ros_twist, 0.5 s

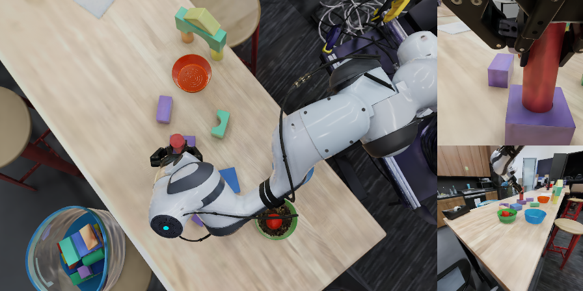R 660 -176 105, -30 -58 -76, -90 44 2, 36. Camera 668 71 1243, -9 -17 -98, -88 47 0

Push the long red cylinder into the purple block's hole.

twist: {linear: {x: 0.000, y: -0.001, z: -0.001}, angular: {x: 0.00, y: 0.00, z: 0.00}}
gripper: {position: 0.000}
